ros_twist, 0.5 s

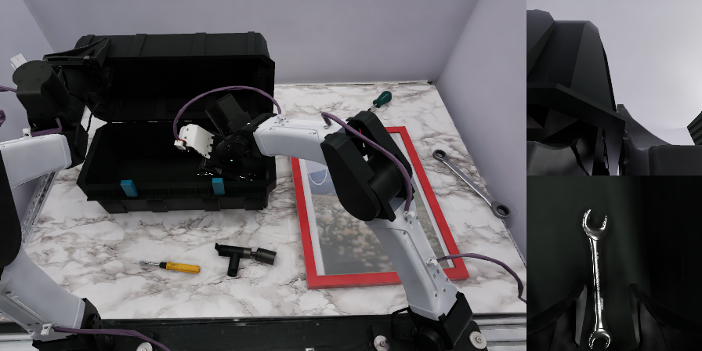R 417 89 30, 31 54 -79, 95 -15 27, 42. L 506 306 318, 99 -2 15, -15 0 99, 17. Camera -115 0 707, 60 -1 -80, -3 -100 -1

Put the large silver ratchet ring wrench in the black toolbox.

right_twist: {linear: {x: -0.047, y: -0.020, z: 0.107}, angular: {x: -0.11, y: -0.01, z: -0.02}}
right_gripper: {position: 0.042}
left_twist: {linear: {x: 0.000, y: 0.000, z: 0.000}, angular: {x: 0.00, y: 0.00, z: 0.00}}
left_gripper: {position: 0.011}
